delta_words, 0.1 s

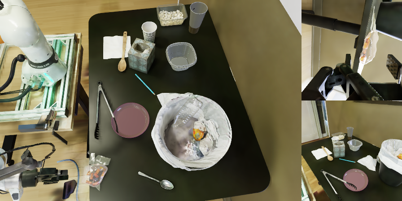R -373 969 131, 95 29 12, 27 -95 18, 62. Camera 994, 0 89 45, 100 0 0

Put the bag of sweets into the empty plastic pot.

R right 4 down 7 near 11 tipaway 9 cw 2 tipright 4 close 1
